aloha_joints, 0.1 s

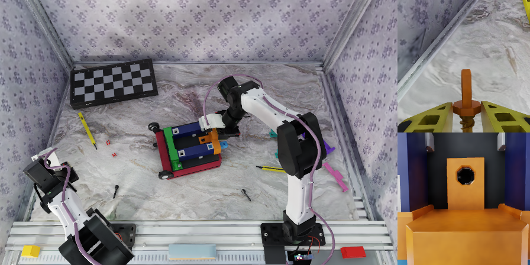R joints 27 114 90 -61 -22 -77, 326 -73 82, -10 36 -93, 97 25 0, 0. L joints 45 48 16 -11 11 10, 199 469 72, 63 40 -67, 53 -85 0, 21. Camera -170 -2 953, 50 0 -86, 0 -100 0
[0.793, 0.830, 0.277, -0.185, 0.196, 0.167, 0.23, 0.463, 1.997, 1.576, -1.072, -0.380, -1.350, 0.00]

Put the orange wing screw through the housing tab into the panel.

[0.635, 0.863, 0.419, -0.348, 0.414, 0.296, 0.09, 0.365, 1.887, 1.621, -1.189, -0.359, -1.282, 0.00]
